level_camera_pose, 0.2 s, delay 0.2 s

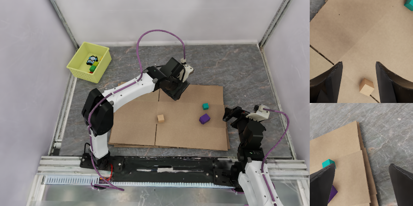R 335 860 403, 13 24 96, 90 38 -21, 85. L 59 837 497, 42 84 34, 66 -3 -75, 51. Camera 977, -4 88 47, 100 4 0
R584715351513524596590538479085 L515709374542584534566497425051

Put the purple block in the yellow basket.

L526711367536588532565501424052
